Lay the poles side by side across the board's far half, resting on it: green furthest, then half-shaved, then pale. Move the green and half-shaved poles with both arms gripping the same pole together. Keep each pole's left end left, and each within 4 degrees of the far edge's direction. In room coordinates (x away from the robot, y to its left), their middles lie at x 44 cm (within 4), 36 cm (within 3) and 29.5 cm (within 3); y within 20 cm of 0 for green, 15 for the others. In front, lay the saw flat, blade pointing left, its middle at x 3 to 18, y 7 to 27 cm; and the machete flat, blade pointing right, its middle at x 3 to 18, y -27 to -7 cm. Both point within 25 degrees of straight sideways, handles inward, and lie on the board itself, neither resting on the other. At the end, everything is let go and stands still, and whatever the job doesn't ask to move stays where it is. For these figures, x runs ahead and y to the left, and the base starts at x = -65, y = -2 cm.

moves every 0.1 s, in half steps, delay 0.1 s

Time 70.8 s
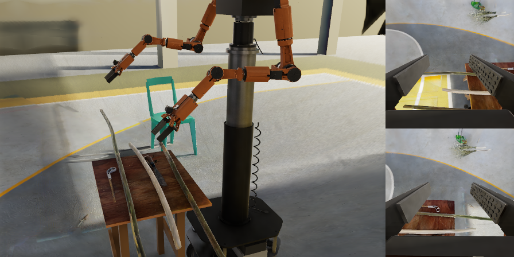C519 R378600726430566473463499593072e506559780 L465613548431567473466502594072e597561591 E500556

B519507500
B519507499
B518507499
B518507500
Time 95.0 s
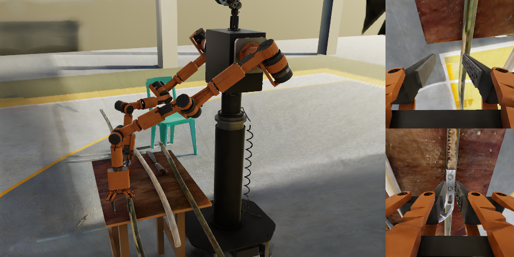C519 R408708671487599495407486465016e460625741 L426705568501600499596500526051e494588576 E500556

R563502481
R563504481501496498490
R561502480
R561500480
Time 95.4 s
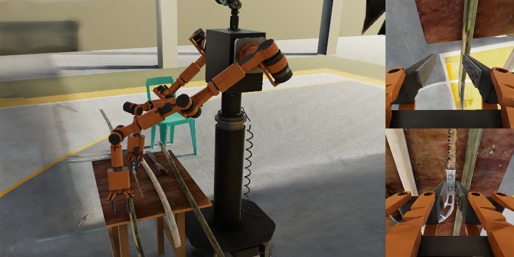C519 R423708667488599495408487463016e468630740 L426705568501600499596500526051e494588576 E500556

R560502482500498500490
R561502480
R561502480500496500490
R561502480
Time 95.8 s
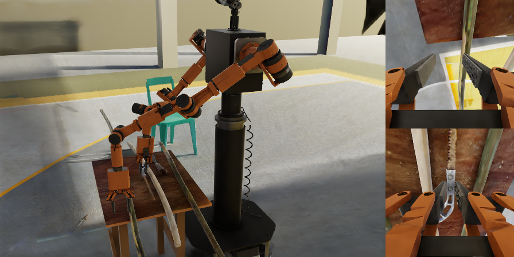C519 R436708663488599494408487462016e474633739 L426705568501600499596500526051e494588576 E500556

R563502481
R563502481
R561500480500498500490
R560500482
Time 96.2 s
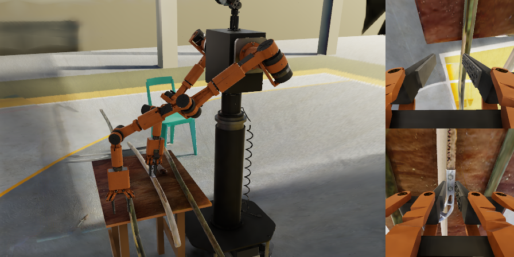C519 R449709659488599494409486461016e481635737 L426705568501600499596500526051e494588576 E500556

R560504482
R560506482500498500490
R537504488
R522518493
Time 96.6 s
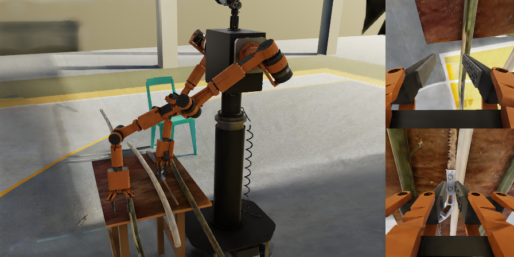C519 R461710655488599494409486460016e487637734 L426705568501600499596500526051e494588576 E500556

R524532494
R517528494
R511524498
R502522501
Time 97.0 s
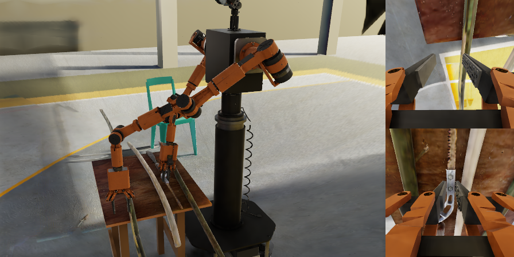C519 R465715654487599494409486460016e490638734 L426705568501600499596500526051e494588576 E500556

R502518501e490498503
R502514501e489496502
R500512500
R498510499
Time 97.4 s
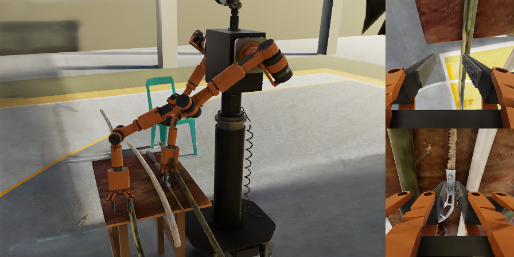C519 R467718653488599494410486459016e490638734 L426705568501600499596500526051e494588576 E500556

R500510500
R500510500
R500506500
R501504498500500500525
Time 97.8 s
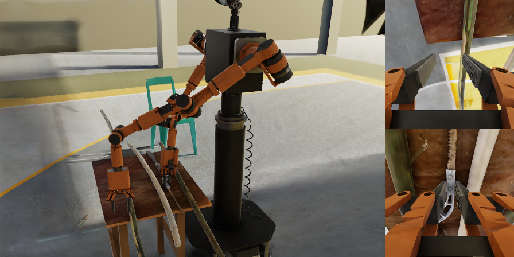C519 R466721653488599494409486460016e490638734 L426705568501600499596500526051e494588576 E500556

R500502500500500500525
R500500500500500500521
R500500500500500500505
hold
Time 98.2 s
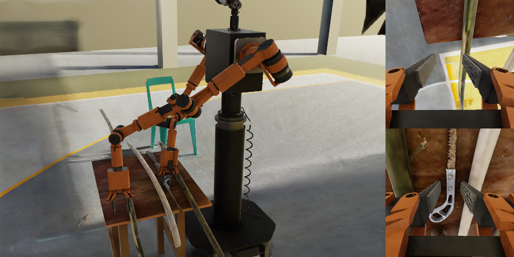C519 R466721653488599494409486460039e490638734 L426705568501600499596500526051e495589575 E500556

hold
R502482501 L500498500497500514500
R506464502 L498498499495500526500
R504456506 L510500502491502535500e634632384
R502452507 L517506496488502538500e627612422
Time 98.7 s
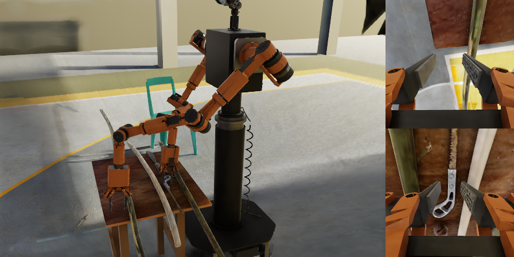C519 R467717654488599494409487460039e490638735 L422704570488599497596513527051e505601563 E500556

R486466525500500500514 L514508490491500524500
R472480541500500500514 L511506498495500513500
R463492548499502502509 L506502500
R459500553 L510504502e515518510
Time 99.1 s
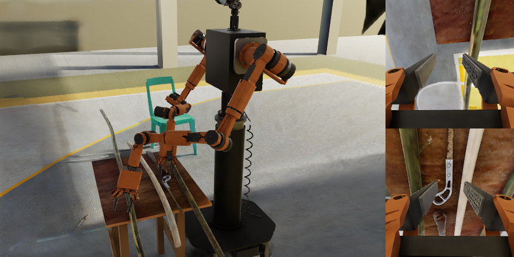C519 R463710660487599494409486460051e487639740 L425705568472595491592530526051e522616553 E500556

R459502553 L510500502e514520514
R458502555 L511500504
R459500553501502503500 L513500505
R459500553 L514500503
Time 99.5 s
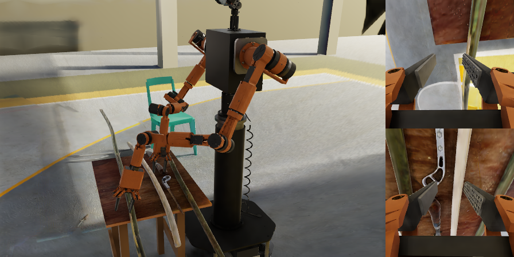C519 R455710669487599494409485461051e483640748 L427705569471595491592530526051e525619555 E500556

R459500553499502502500 L513500505
R459500553 L516500504
R461502554500502500500 L518500504
R459500553499504502500 L518502504e517516506
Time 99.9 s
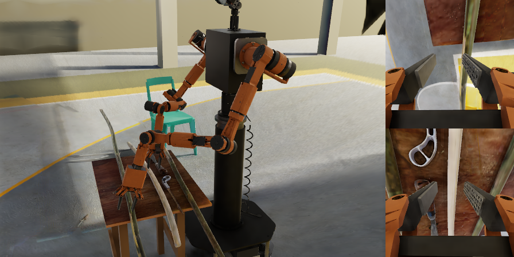C519 R445710682485599494409484462051e479640759 L430704571471595492592530526051e527621554 E500556

R459500553 L518500504e518516509
R459500553 L517500506
R459500553499504502500 L517500506
R459500553 L518500504
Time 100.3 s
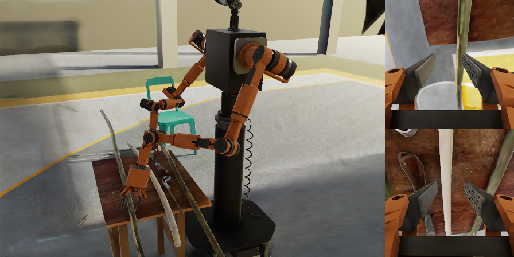C519 R436710693484599493408483464051e477639769 L433704572471595492592530526051e531623554 E500556

R459500553 L516502504
R459500553499502502500 L516500504
R459500553499504504500 L514500503
R459500553 L512500502
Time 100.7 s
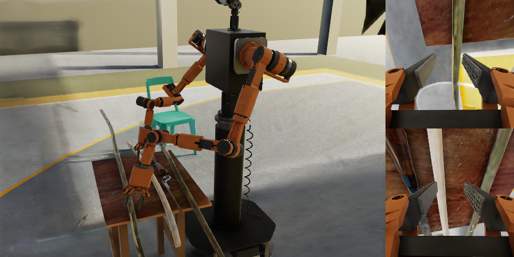C519 R427710704483598493408481466051e475637778 L436704573471595492592530526051e534625554 E500556

R461500552501502503500 L511500504
R459500553 L511500504
R459500553499504502500 L507500503
R459498553 L506500500e507508509
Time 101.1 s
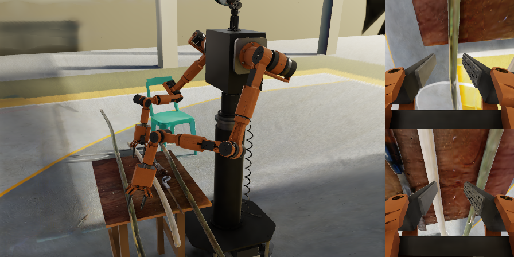C519 R419710714481598493408480467051e474635786 L439704574471595492592530526051e535626553 E500556

R459498551 L504500500e507508509
R459500553499502502500
R461500554499504502500
R461500552
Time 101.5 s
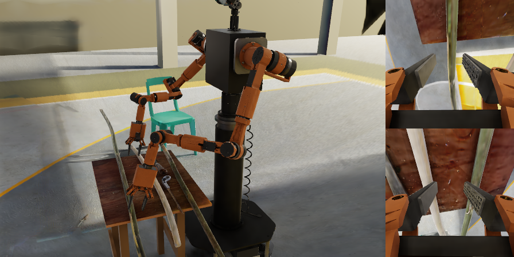C519 R410710726480598493407479469051e473632793 L440705572471595491592530526051e537627554 E500556

R459500551499502502500
R459498553
R459498553499504502500
R459498551
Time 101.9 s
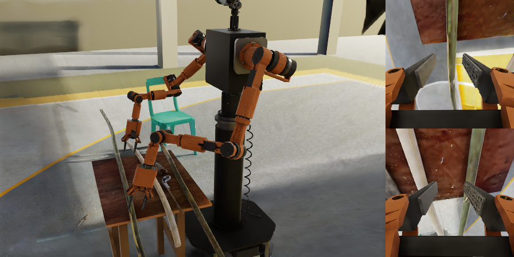C519 R402711737479597493407478470051e472629799 L440705572471595491592530526051e537627554 E500556

R459500551
R459500553501502503500
R459498553
R463498548
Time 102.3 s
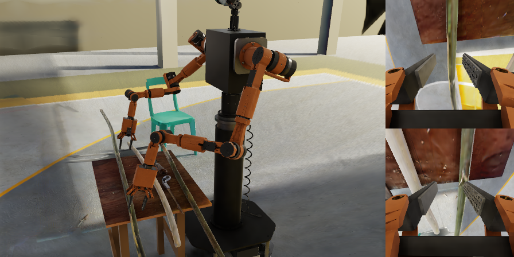C519 R393711748478597493407477472051e470626803 L440705572471595491592530526051e537627554 E500556

R476500529499502502500
R481496523
R479492528
R479492528
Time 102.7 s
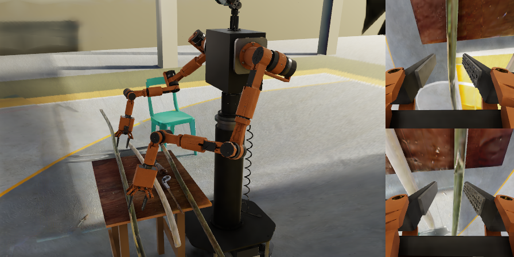C519 R387710755477597493407476472051e469624806 L440705572471595491592530526051e537627554 E500556

R484494520
R488492515
R491490512
R492492510
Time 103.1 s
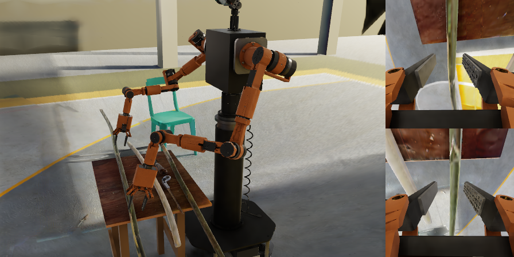C519 R384709759477597493407476472051e468623807 L440705572471595491592530526051e537627554 E500556

R493494508
R495494509500502500500
R495494509
R495494507
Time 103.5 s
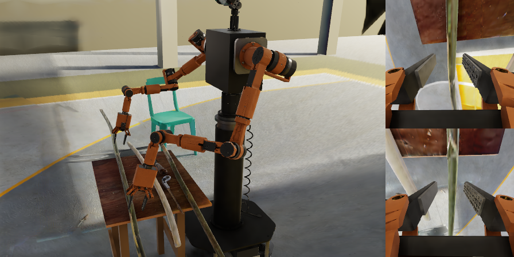C519 R382707761477597493407476473051e467622807 L440705572471595491592530526051e537627554 E500556

R495492507
R497496503
hold
hold
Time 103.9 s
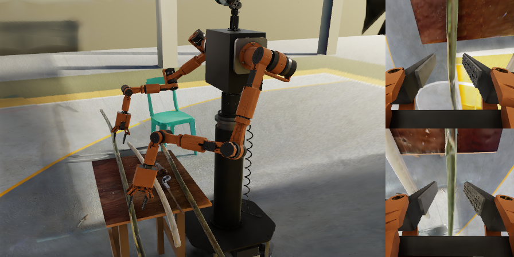C519 R381706762477597493407476473051e467621808 L440705572471595491592530526051e537627554 E500556

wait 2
R496510500 L499512502
R492522503 L497526503
R489534502497500501500 L494540504501498498500
R487544501 L492550505
